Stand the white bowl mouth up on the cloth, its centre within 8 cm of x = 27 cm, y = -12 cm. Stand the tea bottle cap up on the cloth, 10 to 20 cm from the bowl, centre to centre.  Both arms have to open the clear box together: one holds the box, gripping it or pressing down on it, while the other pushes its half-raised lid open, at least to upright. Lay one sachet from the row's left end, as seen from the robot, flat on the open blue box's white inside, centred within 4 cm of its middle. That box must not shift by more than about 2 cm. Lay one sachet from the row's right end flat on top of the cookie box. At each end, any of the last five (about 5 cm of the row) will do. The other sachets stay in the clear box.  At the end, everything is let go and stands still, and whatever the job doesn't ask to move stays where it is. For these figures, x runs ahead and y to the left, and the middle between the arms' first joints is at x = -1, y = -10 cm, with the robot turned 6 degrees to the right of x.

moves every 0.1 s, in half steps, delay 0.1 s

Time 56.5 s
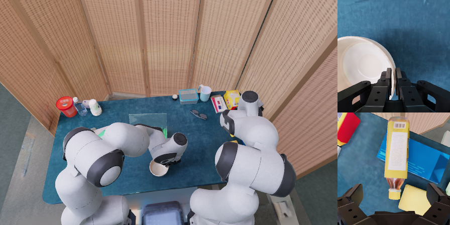C555 R619752412527594519553502415085e566641302 L505791356483599498598517513005e446646313

R526494515501512492500 L502524502
R527494513501512492500 L502524502
R521494513503512494500 L502522502
R515492510502510496500 L502516502
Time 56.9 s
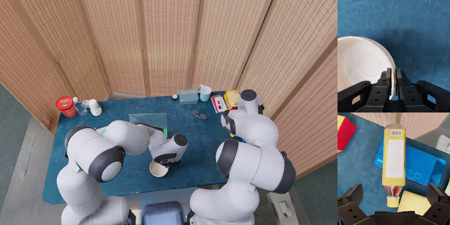C555 R622753413531593518551499414085e567641304 L505793356483598497598517513005e446647316

R511492507502508498500 L502512504
R507492505502506498500 L502510504
R508492503502506498500 L502508504
R506492503504506498500 L502508504
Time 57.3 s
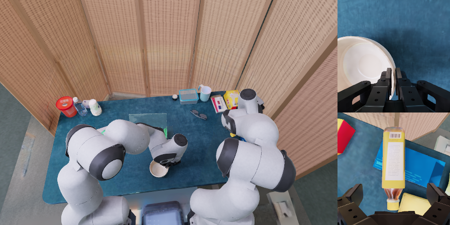C555 R622753414532593517550499413085e568642305 L505794356483598497598518513005e446647318

R506492503504506498500 L502506502
R506492503 L502506502
R504494500 L500502502
R502496500
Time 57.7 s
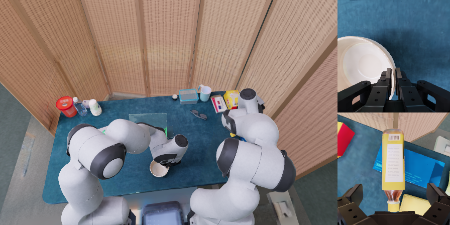C555 R623752414533593517548499412085e568642305 L506794357482598498598518512005e446648318

hold
hold
hold
L498500500500500502531
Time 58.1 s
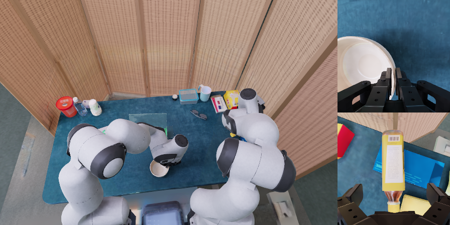C555 R623752414533593517547499412085e568642305 L506795357482598498598518512005e446648319

L498500500500500502531
L498500498500500502528
L498500498500500500519
L498500498500500500509
